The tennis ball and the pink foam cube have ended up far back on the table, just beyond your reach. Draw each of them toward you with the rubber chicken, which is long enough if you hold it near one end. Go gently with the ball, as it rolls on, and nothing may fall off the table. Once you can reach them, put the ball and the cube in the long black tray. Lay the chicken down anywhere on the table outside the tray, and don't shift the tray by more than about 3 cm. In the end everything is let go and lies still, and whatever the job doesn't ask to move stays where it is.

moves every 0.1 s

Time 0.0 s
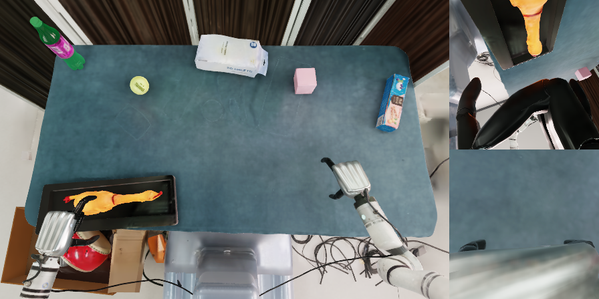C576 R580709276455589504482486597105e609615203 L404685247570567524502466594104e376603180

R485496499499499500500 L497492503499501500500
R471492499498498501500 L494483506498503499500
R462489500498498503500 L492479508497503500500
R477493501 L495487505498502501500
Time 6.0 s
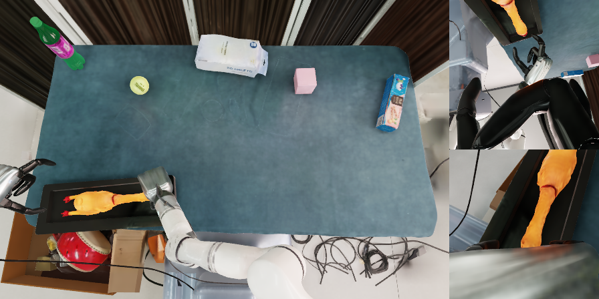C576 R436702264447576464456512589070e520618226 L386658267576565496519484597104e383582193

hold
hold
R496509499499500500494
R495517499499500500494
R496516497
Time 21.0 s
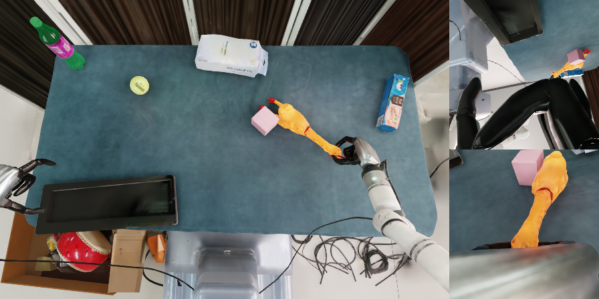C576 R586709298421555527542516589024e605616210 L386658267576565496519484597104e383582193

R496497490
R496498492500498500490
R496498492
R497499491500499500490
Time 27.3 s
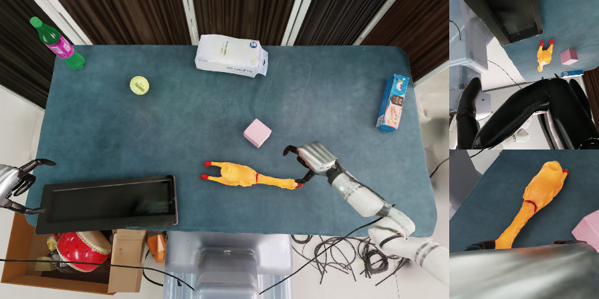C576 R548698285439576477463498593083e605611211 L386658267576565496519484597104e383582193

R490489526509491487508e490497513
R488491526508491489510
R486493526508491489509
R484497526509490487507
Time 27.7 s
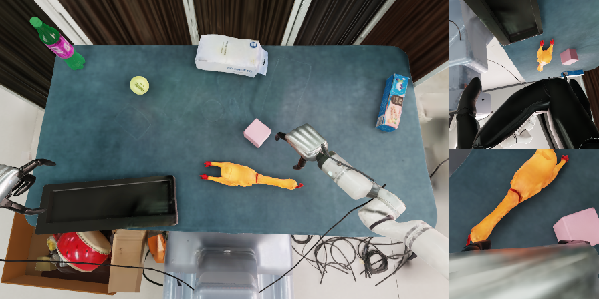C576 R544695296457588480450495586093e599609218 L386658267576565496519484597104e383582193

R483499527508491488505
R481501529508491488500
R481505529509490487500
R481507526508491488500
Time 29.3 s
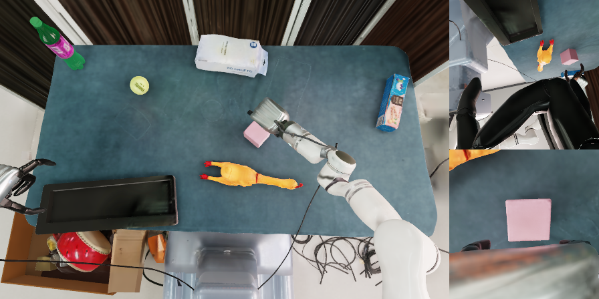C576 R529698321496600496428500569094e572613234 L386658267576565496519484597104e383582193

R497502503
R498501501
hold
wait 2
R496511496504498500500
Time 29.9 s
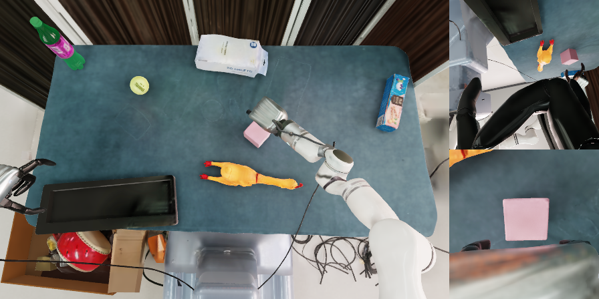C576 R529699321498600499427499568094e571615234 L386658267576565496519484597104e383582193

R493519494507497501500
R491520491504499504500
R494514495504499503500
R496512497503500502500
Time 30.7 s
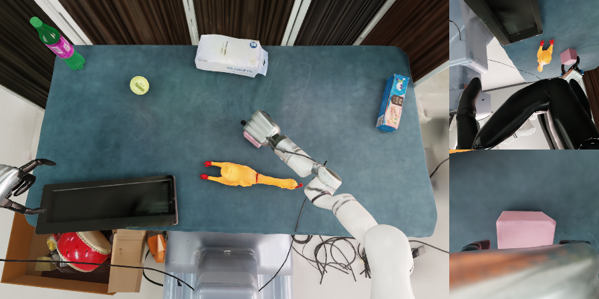C576 R525709318496600509424491564094e573629229 L386658267576565496519484597104e383582193

R500504500
R500507498
R500507498501500500500
R500507499
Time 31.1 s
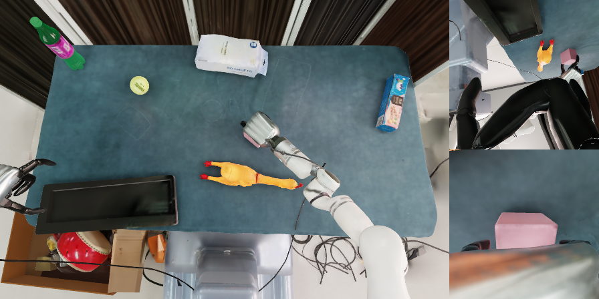C576 R524711318496599511424490564094e572631229 L386658267576565496519484597104e383582193

R500504499
R500501499500500500460
R500501499500500500460
R501500500500500501460
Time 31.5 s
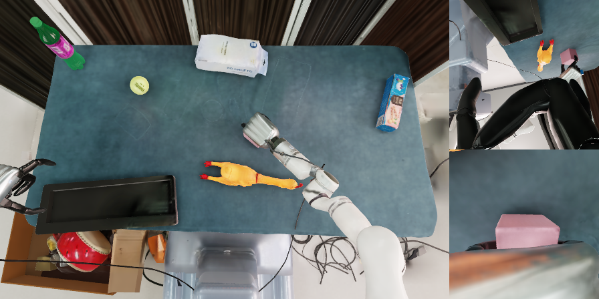C576 R524712318496599511424490564067e571632228 L386658267576565496519484597104e383582193

R501500500500500501460
R501501500500500500460
R500501500500500500460
hold
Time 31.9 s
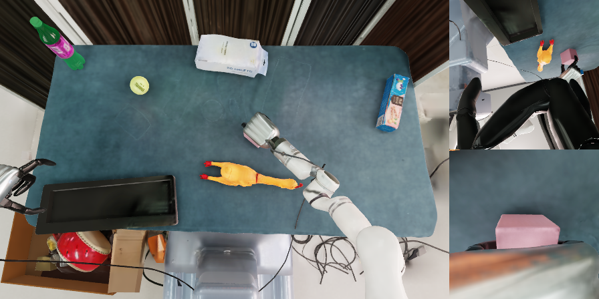C576 R524712318495599511424489564067e571632228 L386658267576565496519484597104e383582193

hold
hold
hold
R491483498
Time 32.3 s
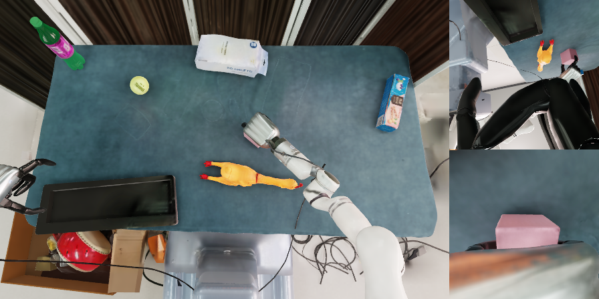C576 R524711317496599511423490563067e572631228 L386658267576565496519484597104e383582193

R481467496500498500490
R471462494499495503490
R469469491499493501490
R466480489500491500490
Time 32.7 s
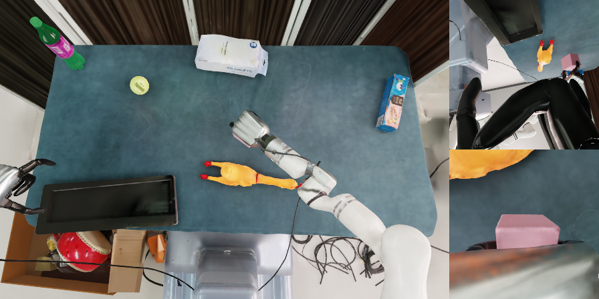C576 R513699314495599510419490557067e575623230 L386658267576565496519484597104e383582193

R465487489500490501490
R469493488501489499490
R470493489501488499490
R469493489501488499490
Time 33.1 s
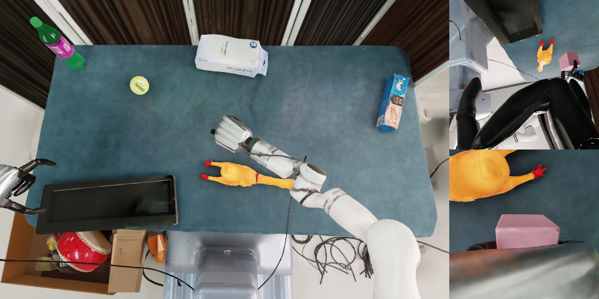C576 R499696309492599508411489544067e569619234 L386658267576565496519484597104e383582193

R469493490502488499490
R481497494501493500490
R481498491501493499490
R474497487500492499490
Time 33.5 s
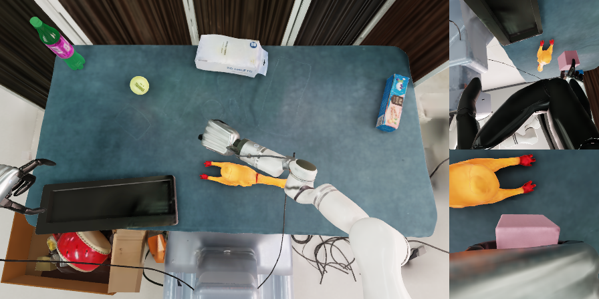C576 R489695306492599508406490533067e562616235 L386658267576565496519484597104e383582193

R466496484501489500490
R468498483501490500490
R470498481501491500490
R470498480500492500490
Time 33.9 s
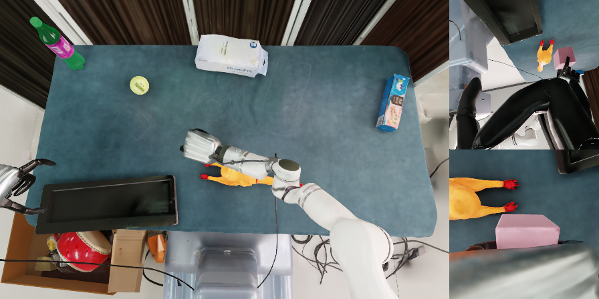C576 R476694298491599507403489520067e555616236 L386658267576565496519484597104e383582193

R471499479500493500490
R471500478500493500490
R471500477500494500490
R472501476500495500490
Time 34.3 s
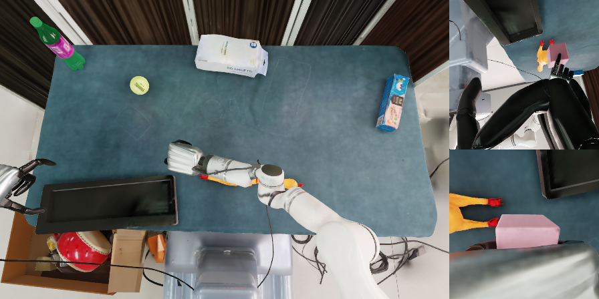C576 R464694290491599507401490511067e550616236 L386658267576565496519484597104e383582193

R472501474499496501490
R472501473499495501490
R483500483499497501490
R483501484500498500490
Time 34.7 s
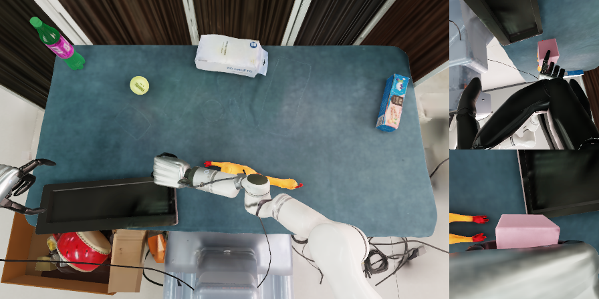C576 R456695282490599506401490505067e547617236 L386658267576565496519484597104e383582193

R478501479500497500490
R472501471499495501490
R483500483
R484501484499498500490
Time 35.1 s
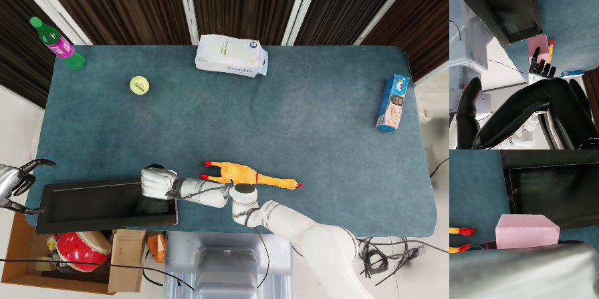C576 R447696274490599506401490501067e543619234 L386658267576565496519484597104e383582193

R478502479500497500490
R473502473500496501490
R475508476499497501490
R479512480499497500490e478507491
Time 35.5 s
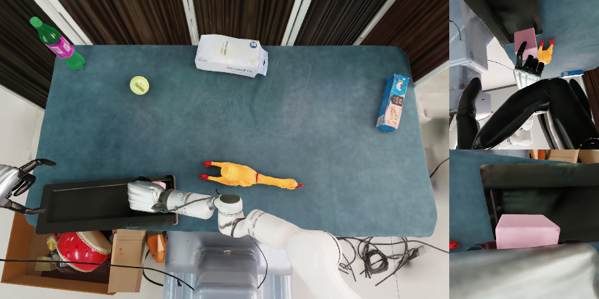C576 R437698265489599505401489496067e537622232 L386658267576565496519484597104e383582193

R486510487e482504492
R492512493
R495514497
R496514497
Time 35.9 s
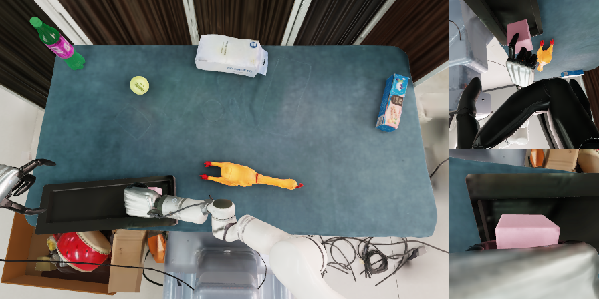C576 R434704262489599505401490495067e531625229 L386658267576565496519484597104e383582193

R496511498
R497508498
R498506499
R499505500
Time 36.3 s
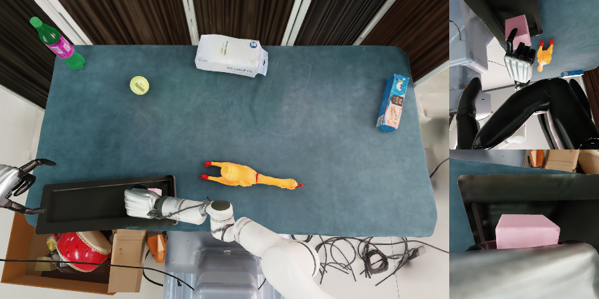C576 R433707262489599505401490495067e529628227 L386658267576565496519484597104e383582193

R500506500
R499506499
R499505499
R499503499
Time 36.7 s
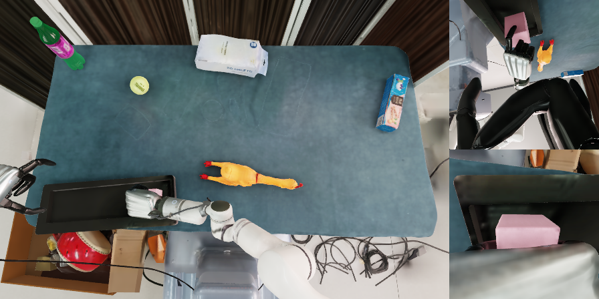C576 R433709261490599505401490495067e527630225 L386658267576565496519484597104e383582193

R500502500500500500525
R500500500500500500525
R500500500500500500520
R499500500500500500505
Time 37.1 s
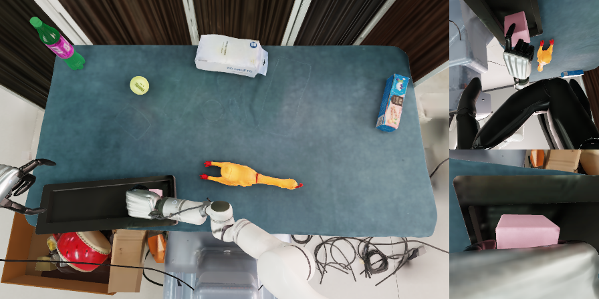C576 R433710261490599505401490495081e527630225 L386658267576565496519484597104e383582193

hold
hold
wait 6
R500485501500500503500 L505500503
R501470501499501505500 L510501505500501500500
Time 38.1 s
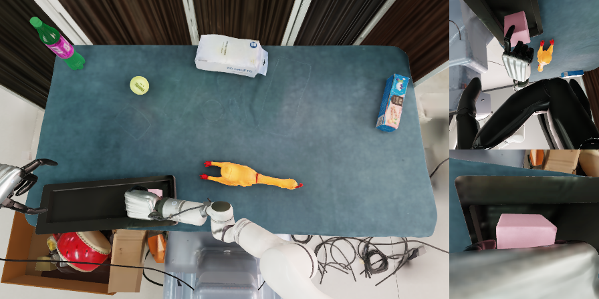C576 R433706261488599506401488494081e530629227 L387658267576565496519484597104e384581193

R501471503498502505500 L509499505
R509474505498503505500 L510499506499501500500
R517473506499503506500 L512500507
R513481507498503504500 L509500504
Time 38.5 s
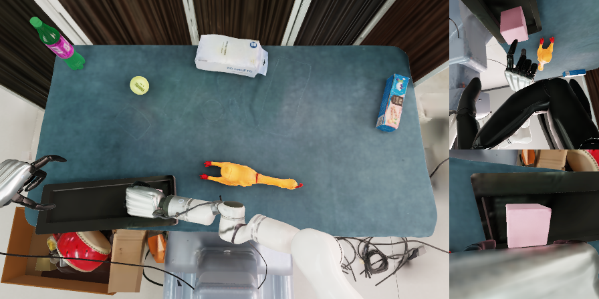C576 R436696262481598506402482496081e540626232 L391658269576565494521485597104e385580194

R519490506498502502506 L507501504
R529492508499502502506 L509501506500501500500
R535491513499504503500 L512501506
R534492511499504503505 L515504506499502499500
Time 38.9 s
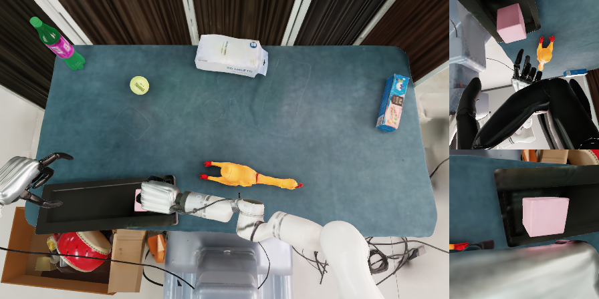C576 R448693265478597505402478500085e553624234 L396659271576565493522485596104e386579195

R534493510499503503505e530491503 L516505506
R535493511499503502500e528489502 L517506507499501500500
R525496508 L512504505
R525496507500502502500 L514505506499501499500
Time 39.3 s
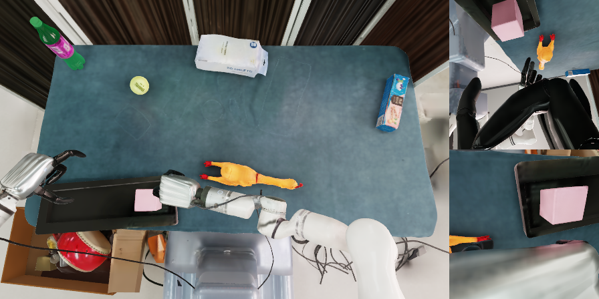C576 R459691269476597505403476504086e562622234 L401661273576564491523487596104e386579197

R531495508500503503500 L518509507498502499500
R537496511499504502500 L523510508
R524496507 L515507505
R525496507500502501506 L516508505499501499500
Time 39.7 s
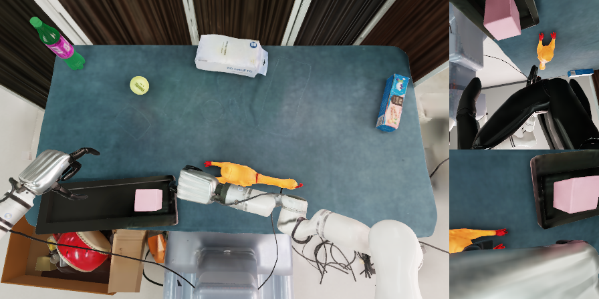C576 R471689271473596505404472507087e572619233 L409665275576564488525488596104e387580200

R531494508500502502506 L522512508498502499500
R537495512500503501500 L528513509498502499500
R524496508 L518509506
R524496506500502501505 L518509506499501499500
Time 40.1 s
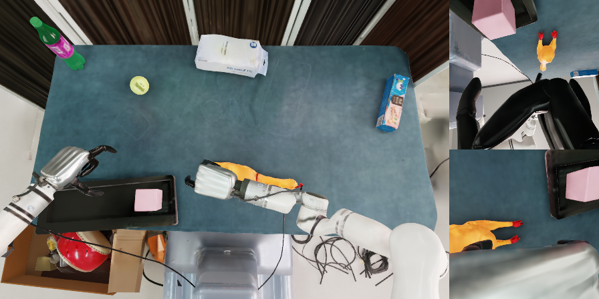C576 R483687274471596506405471510090e579616231 L417670278576563485527490596104e388582203

R531495506499503502505 L523513508499502499500
R538496510499504502500 L529514508498503499500
R525497507500503501500 L518509505
R526498507501504500505 L518509506499501499500
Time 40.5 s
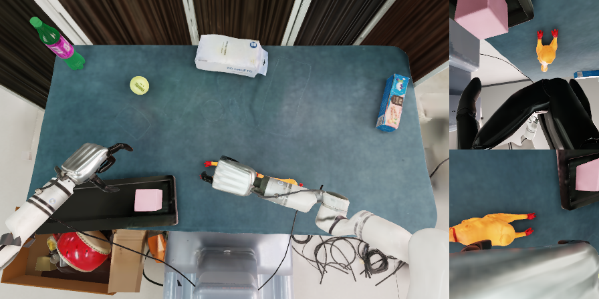C576 R495685277469595506406469515092e586613228 L426674280576563481530492595104e389585207

R531497506500504501505 L523513507499501499500
R537497508500505501500 L529514508498502499500
R526497506500504500500 L519509506
R526498506500504500500 L519509505499501499495
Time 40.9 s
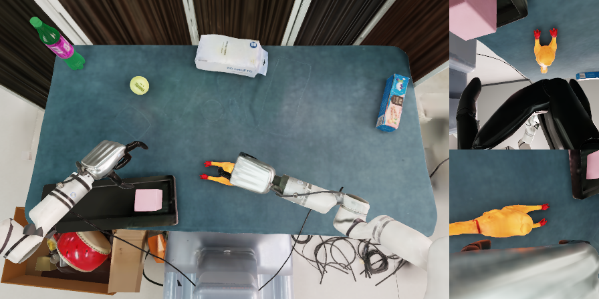C576 R506684279469595508407468520093e591611225 L435679283575562479532493594104e390589211

R531497505500505501500 L523512506499502499495
R539498507500506501500 L528514506498502498500
R526498504499504501500 L518509505
R526499504500505500500 L518509503499501500500
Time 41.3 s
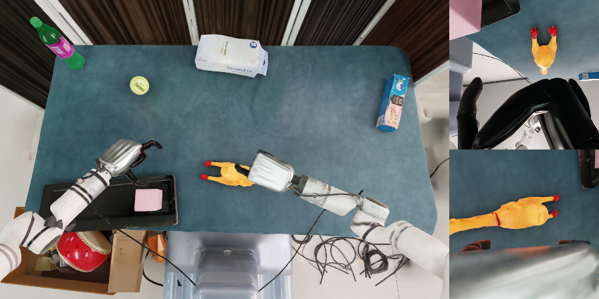C576 R518683280468594509409466526093e596610221 L444684284575561476534494594102e392594215

R532498505500507500500 L524511504499502500500
R538499506500508500500 L530513504498502498500
R526499503500505500500 L519509503
R526499503500505500500e507494494 L518509502499501500500
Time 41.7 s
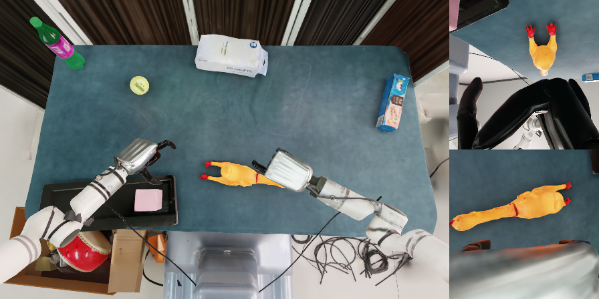C576 R530683281468594512412466534093e601609216 L453689285575561473537496593102e395598219

R533499503500507500500e509493491 L524511502499501500500
R539500504499509499500 L530512502498501499500
R527500503500506499500 L520508501
R525499502500506500500 L520508501499501499500
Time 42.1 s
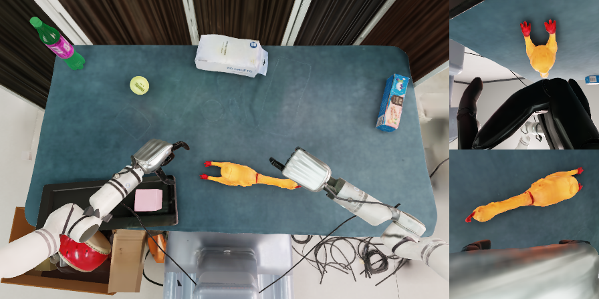C576 R542683282470594514415467542093e604607213 L462693286575560471538497592102e399603223

R533500502500508500500 L524511502499501499500
R539500503500509499500 L530513500
R527500502500506499500 L519509501499501499500
R527499503500506499500 L519508501
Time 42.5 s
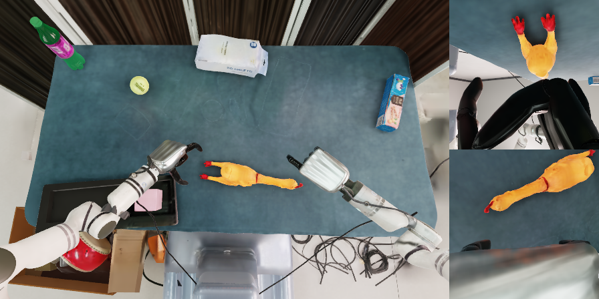C576 R554683283472595517420467550093e607606208 L471697286575559469539498592102e403607226

R533499503500508500500 L523511502499501500500
R540500503500510499500 L530512500498501499500
R527500501500506499500 L519508501
R526499502500506500500 L511510499499501499500
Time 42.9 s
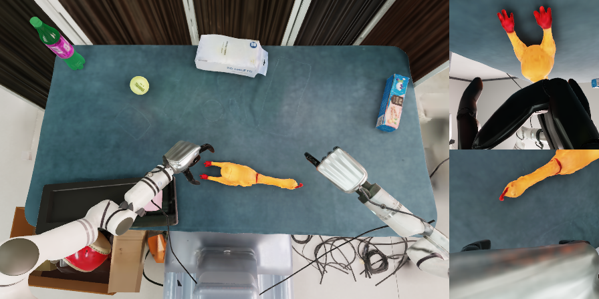C576 R566683283474595519425468558093e610605204 L480701286574558467541499591102e409612229

R533499503500508500500 L507515500
R538500503500509499500 L508517498499501500500
R527499502500506499500 L506512498
R522500502500505499500 L502506499
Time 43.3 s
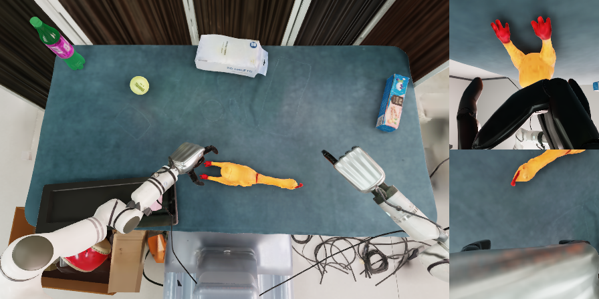C576 R578683284477595522431468565093e611605201 L483706286574558466541500591101e411616230

R521499502500505499500 L500502499
R521499501500505500500
R517499501500504500500
R514500501500503499500
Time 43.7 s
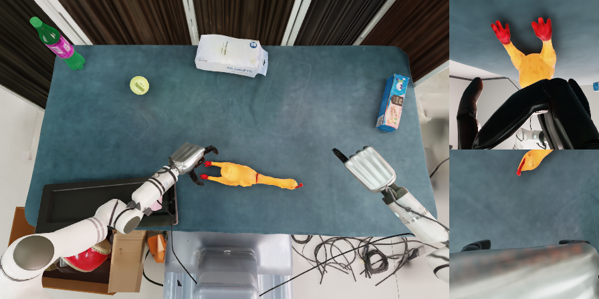C576 R584683284478595523434468569093e612605200 L483707285574558466541500591101e411617230

R511500501500503500500
R510500501
R509499500500502500500
R507500500
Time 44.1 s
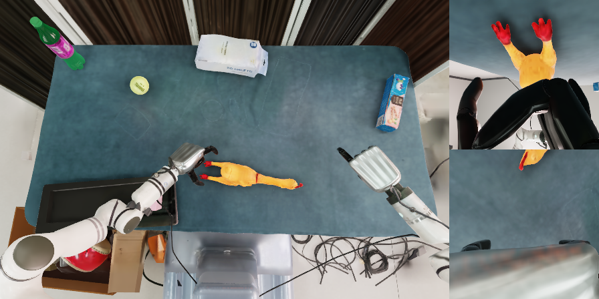C576 R587683284479595523436468570093e612605199 L483707285574558466541500591101e411617230

R508500500500502499500
R508500500
R506500500
R504499500
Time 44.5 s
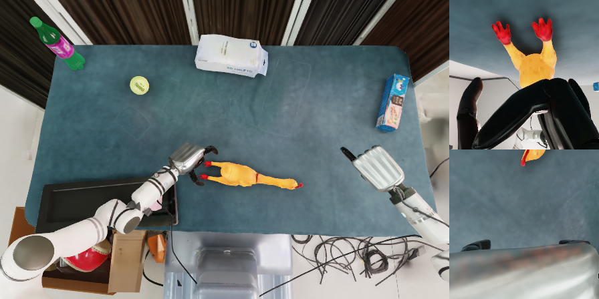C576 R589682284480595524437469571094e613605199 L483707285574558466541500591101e411617230

hold
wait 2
L504511499
L506520499
L505517498
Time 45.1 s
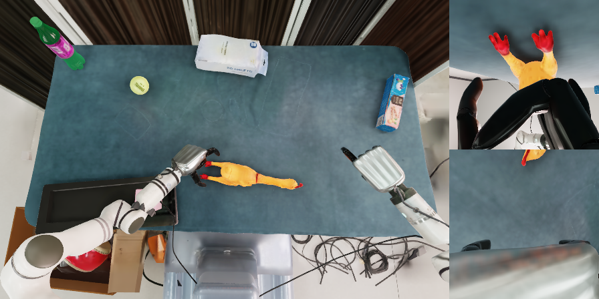C576 R590682284480595523437469571094e613605199 L484712285574558466542500591101e413621230

L504513499499501500493
L504512500499501500493
L503513498
L503510499
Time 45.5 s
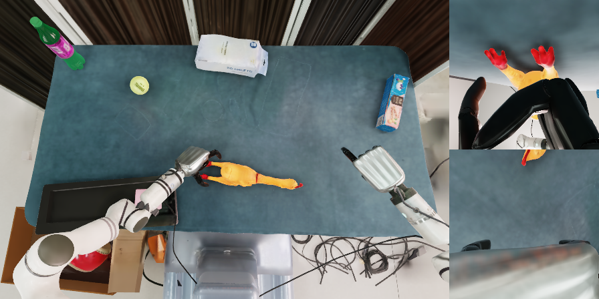C576 R590682284480595524437469571094e613605199 L485716285574558465543501590094e415625229

L502507500
L501506500
L500507500
L500507500
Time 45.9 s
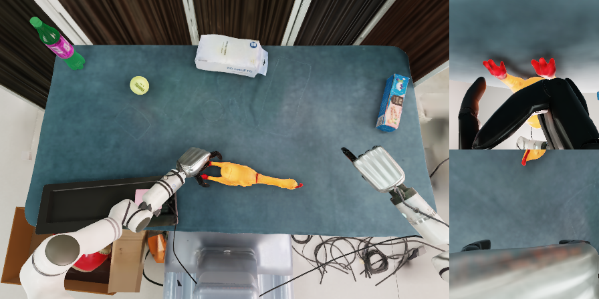C576 R590682284480595524437469571094e613605199 L486719284574558465543501590094e416628229

L500506501
L500505501
L501503500500500500460
L500501500500500500460
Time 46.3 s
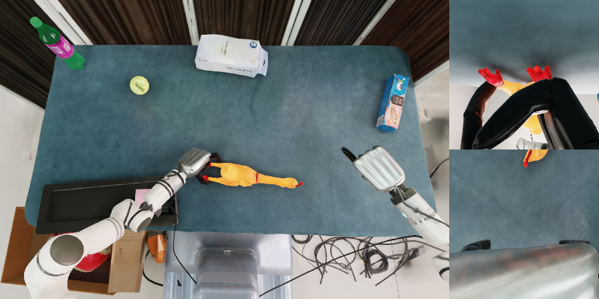C576 R590682284480595524437469571094e613605199 L486721285574558465543501590065e417629229

L500500500500499500460
L500500500500499500460
L500500501500499499460
L500500501500500499460
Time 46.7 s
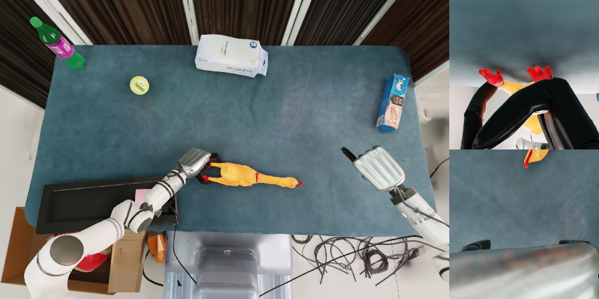C576 R590682284480595524437469571094e613605199 L486721285574557465542501591064e417629229

hold
hold
hold
hold
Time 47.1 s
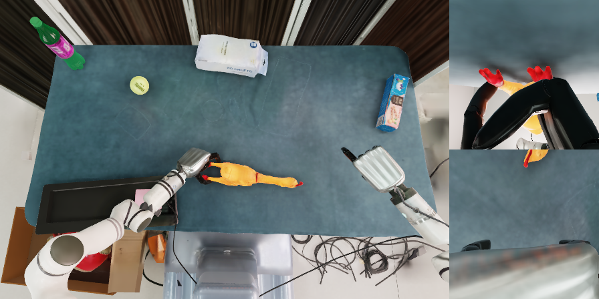C576 R590682284480595524437469571094e613605199 L486721285574557465542500591064e416629229

hold
L498484504500499498490
L494469508499498497490
L483465512500493496490
